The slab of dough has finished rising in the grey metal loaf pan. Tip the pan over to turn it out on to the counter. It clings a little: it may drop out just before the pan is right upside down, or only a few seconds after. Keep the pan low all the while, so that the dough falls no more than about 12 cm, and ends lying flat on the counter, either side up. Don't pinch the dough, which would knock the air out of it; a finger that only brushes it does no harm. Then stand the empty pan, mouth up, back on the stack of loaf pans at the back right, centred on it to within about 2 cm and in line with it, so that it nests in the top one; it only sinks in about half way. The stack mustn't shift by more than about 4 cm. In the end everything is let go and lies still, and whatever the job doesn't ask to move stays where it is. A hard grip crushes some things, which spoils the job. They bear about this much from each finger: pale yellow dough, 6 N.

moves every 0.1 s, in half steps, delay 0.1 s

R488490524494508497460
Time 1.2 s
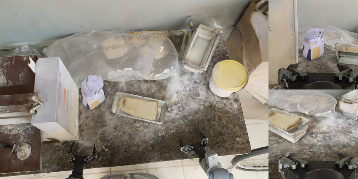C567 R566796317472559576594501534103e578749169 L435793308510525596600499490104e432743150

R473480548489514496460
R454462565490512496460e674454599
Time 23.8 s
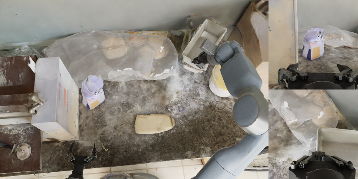C567 R574763404473588538554481582005e588657294 L435793308510525596600499490104e432743150

R529514529505490497496
R530512525505494497496
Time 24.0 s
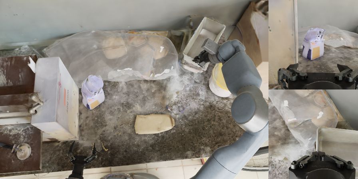C567 R576765407472588538550479584005e588659296 L435793308510525596600499490104e432743150

R523508522505494497496
R519506520503494496496
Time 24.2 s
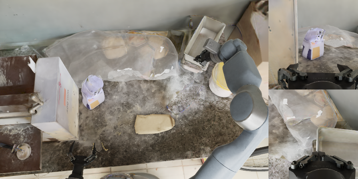C567 R578766409471588538547478585005e588662298 L435793308510525596600499490104e432743150

R517504517
R517502517505496497496
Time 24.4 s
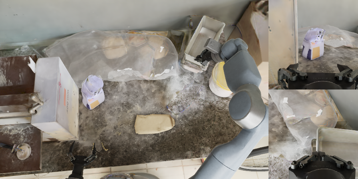C567 R579767410471588538546478586005e588663299 L435793308510525596600499490104e432743150

R513504517505496497496
R514504515502496498496
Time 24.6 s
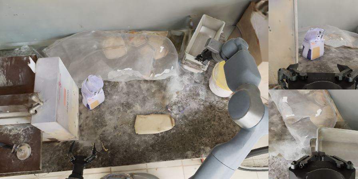C567 R579767411470588538544477587005e588665300 L435793308510525596600499490104e432743150

R514504513
R514500513
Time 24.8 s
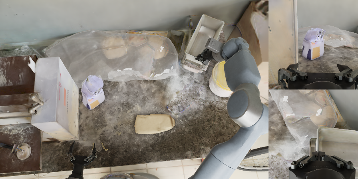C567 R580768411470588537543477588005e588666301 L435793308510525596600499490104e432743150

R509498508
R507498507
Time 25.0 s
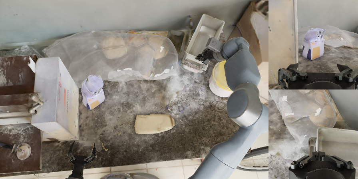C567 R581768412470588537543477588005e588666301 L435793308510525596600499490104e432743150

R507498507
R507498505
R505498505
R505498505
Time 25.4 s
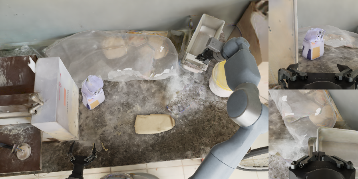C567 R581768412470588538543477588005e588667301 L435793308510525596600499490104e432743150

R504498503
hold
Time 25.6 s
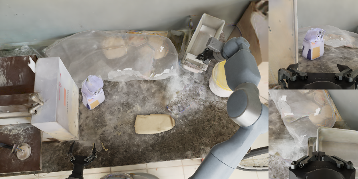C567 R581768413470588538543477587005e588667301 L435793308510525596600499490104e432743150

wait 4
R502504500
R504510501498500498496
R506514499496500497496
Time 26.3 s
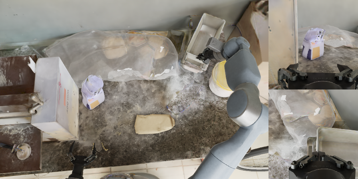C567 R582768413471588538542476587005e588667301 L435793308510525596600499490104e432743150

R504514499
R504514499496500499496
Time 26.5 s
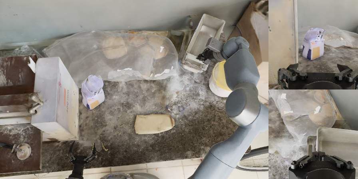C567 R582770413471588537542477588005e587668302 L435793308510525596600499490104e432743150

R502514498
R500512500
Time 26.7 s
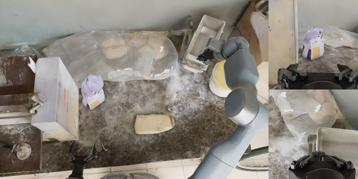C567 R583771413472589536542477588005e587668303 L435793308510525596600499490104e432743150

R500512502498500500496
R500512502
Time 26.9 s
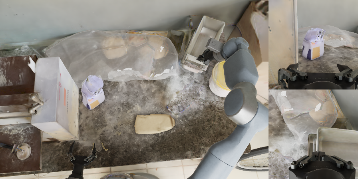C567 R583772413472589536542478588005e587669303 L435793308510525596600499490104e432743150

R500512500
R498512500
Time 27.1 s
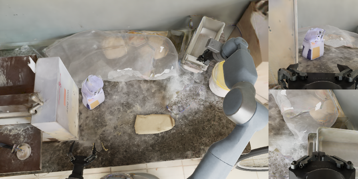C567 R583773413472589535541478588005e587670304 L435793308510525596600499490104e432743150

R498514500
R498514500498502502496
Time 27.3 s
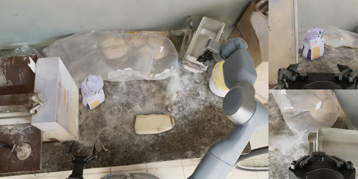C567 R583775413472589535541478588005e587671304 L435793308510525596600499490104e432743150

R498514500
R500514500
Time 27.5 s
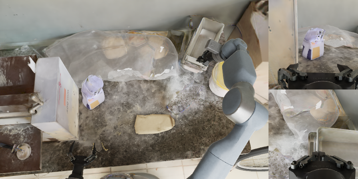C567 R583776413472590535542479588005e587672305 L435793308510525596600499490104e432743150

R498512500
R498512502
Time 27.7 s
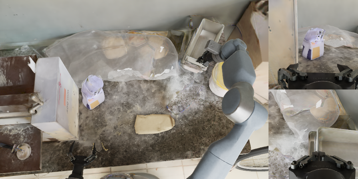C567 R584777413472590535542479588005e587672305 L435793308510525596600499490104e432743150

R498514502
R498514500
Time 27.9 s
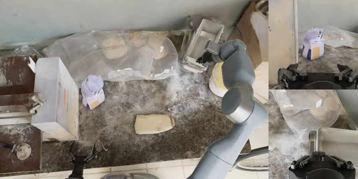C567 R584778413472590535542479588005e587673305 L435793308510525596600499490104e432743150

R498512500
R496512499
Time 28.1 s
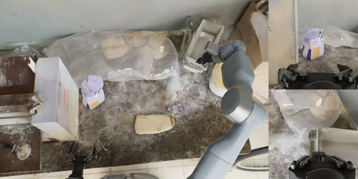C567 R584780413472590535542479588005e587674306 L435793308510525596600499490104e432743150

R496516499
R498514500
